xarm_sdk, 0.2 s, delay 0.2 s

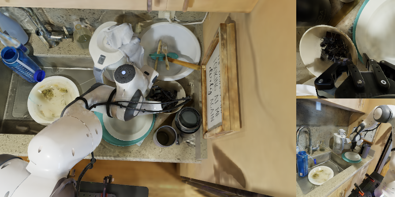R 561 -284 228, 4 -24 -97, -16 96 -24, 34. Camera 269 -287 1276, 27 1 -96, 6 -100 1
arm.set_servo_cartesian([560.9, -284.4, 228.3, -165.9, 0.2, -170.3])
arm.set_gripper_position(328)

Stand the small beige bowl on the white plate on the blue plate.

arm.set_servo_cartesian([562.4, -284.4, 228.7, -166.0, 0.1, -169.7])
arm.set_gripper_position(332)
